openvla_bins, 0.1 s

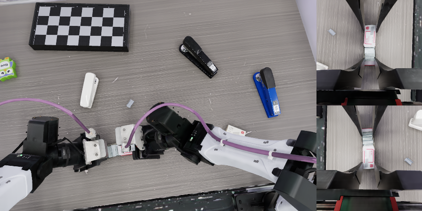R -59 119 706, -78 27 57, -13 -95 27, 39. L -159 135 699, 77 2 64, 21 94 -27, 36. Camera 733, 2 -27 -96

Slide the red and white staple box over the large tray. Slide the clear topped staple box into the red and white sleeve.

128 128 128 128 128 128 104 129 127 128 128 129 130 94
